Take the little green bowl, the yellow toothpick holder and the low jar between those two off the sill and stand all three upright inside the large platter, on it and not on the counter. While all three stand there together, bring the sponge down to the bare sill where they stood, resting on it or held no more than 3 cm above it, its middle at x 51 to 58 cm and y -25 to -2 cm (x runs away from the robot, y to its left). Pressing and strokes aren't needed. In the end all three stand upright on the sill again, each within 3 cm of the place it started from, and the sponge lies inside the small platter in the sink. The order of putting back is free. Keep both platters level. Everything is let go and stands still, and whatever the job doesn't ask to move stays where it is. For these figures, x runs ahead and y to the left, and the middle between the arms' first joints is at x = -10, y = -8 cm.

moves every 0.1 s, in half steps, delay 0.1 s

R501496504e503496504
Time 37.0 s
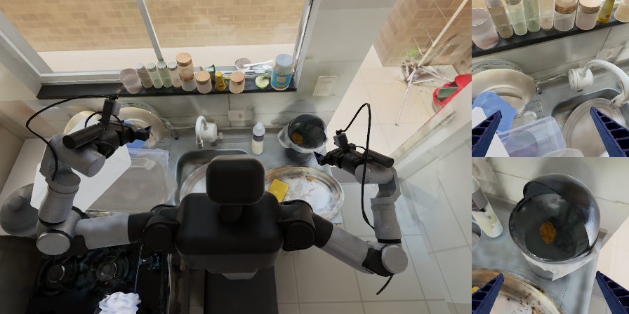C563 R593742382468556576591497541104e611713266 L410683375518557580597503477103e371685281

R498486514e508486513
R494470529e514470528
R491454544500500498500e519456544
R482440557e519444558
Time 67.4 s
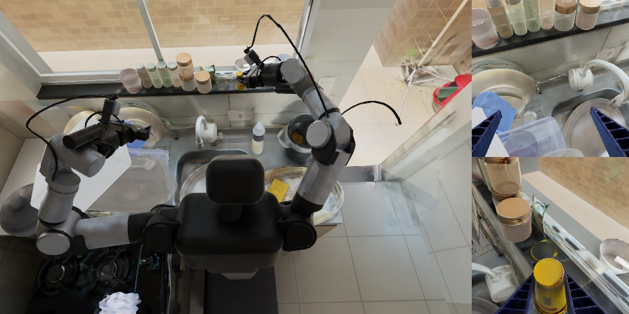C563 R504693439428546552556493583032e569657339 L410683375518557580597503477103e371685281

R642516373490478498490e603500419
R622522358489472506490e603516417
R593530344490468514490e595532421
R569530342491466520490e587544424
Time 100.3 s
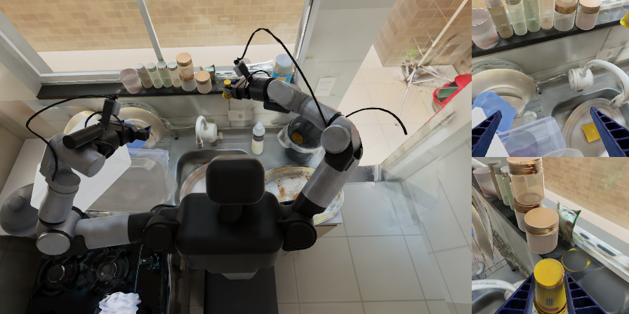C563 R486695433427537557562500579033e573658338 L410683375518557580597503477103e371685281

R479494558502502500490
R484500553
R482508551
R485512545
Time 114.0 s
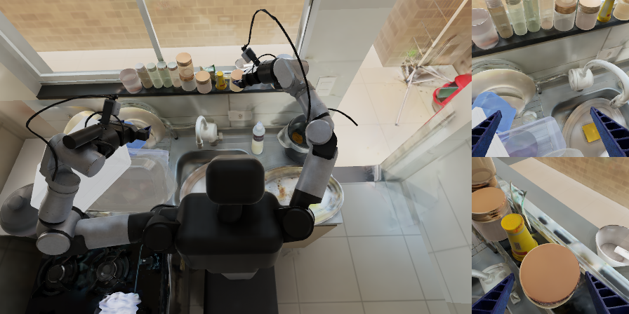C563 R499701449433553552562501578079e565674352 L410683375518557580597503477103e371685281

R504494489
R498506498
hold
hold
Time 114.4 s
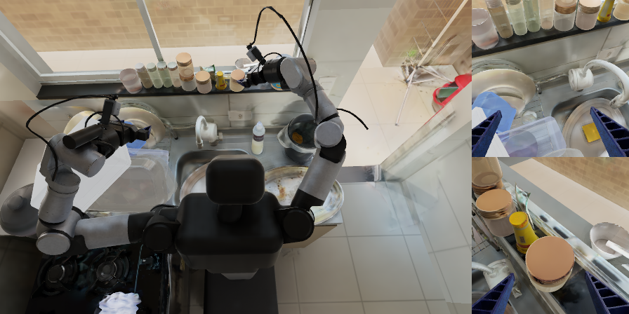C563 R504696446433553553562501578079e571671349 L410683375518557580597503477103e371685281

R507504493501498496500e505496495
R520508473504490485500e520488485
R540514443504478475500e536480472
R558526414503468467500e552476458
R574538389503462465500e564476446
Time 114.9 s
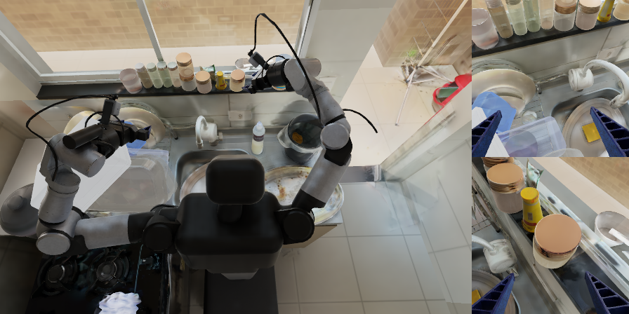C563 R510700437436561546552490585079e576669345 L410683375518557580597503477103e371685281

R581548368499456466500e569478435
R583556356495452466500e566486431
R576556351494452473500e562496432
R562552353491454481500e559502434
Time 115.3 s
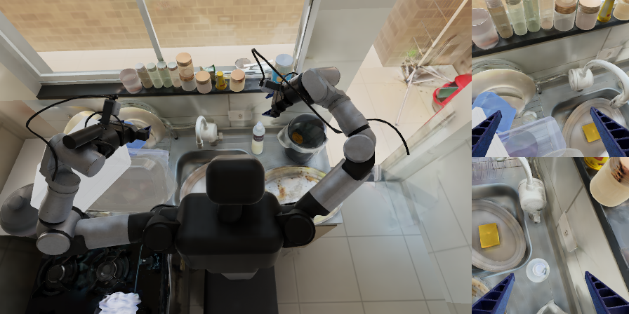C563 R528710409441577525518482597079e589665332 L410683375518557580597503477103e371685281

R548544367490458487500e546508444
R535532398493466493500e534510456
R519518436496480499500e520506473
R504506475498494500500e508502489
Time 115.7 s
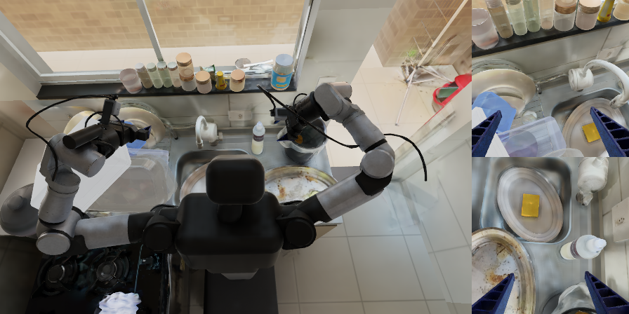C563 R538719385444582505489487599079e599667321 L410683375518557580597503477103e371685281

R499500494
hold
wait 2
R507502503e502502498
R529512506501504504500e513510490
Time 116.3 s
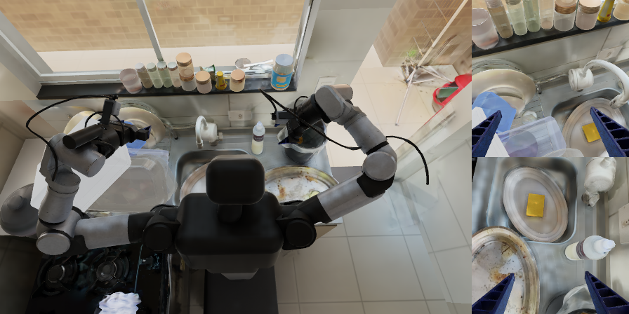C563 R538719383443582503488487598079e600667320 L410683375518557580597503477103e371685281

R560526507501508508500e526522474
R588542505502512512500e538534460
R607556498502516516500e544542445
R621572485503520518500e546550432
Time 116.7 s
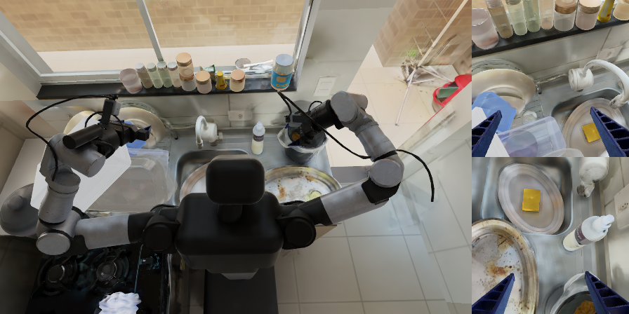C563 R552726384439578508494485599079e606673313 L410683375518557580597503477103e371685281

R629588468503524520500e542558421
R630602448503526520500e537562409
R625614428503526518500e528568403
R606622413505526519500e517574398
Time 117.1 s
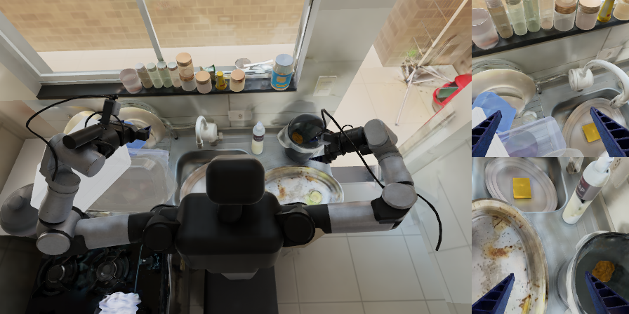C563 R576742378432570520510482598079e613683298 L410683375518557580597503477103e371685281

R587624398507528519500e504570396
R566622387505528517500e492564398
R543616384502526514500e481560406
R520604390504522512500e475554415
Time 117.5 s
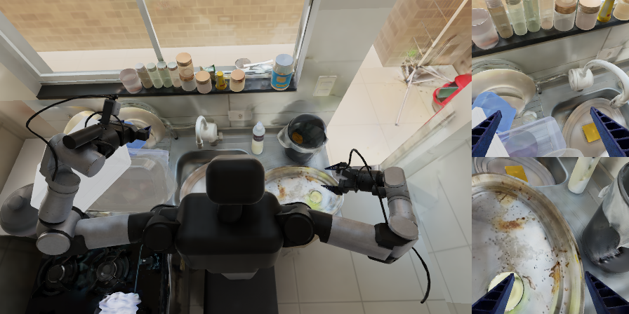C563 R596770354429559538532479592079e614699275 L410683375518557580597503477103e371685281

R503590400503518510500e473546427
R493572418503516510500e473536441
R491552441503514508500e478526459
R493530465501508504500e486514476
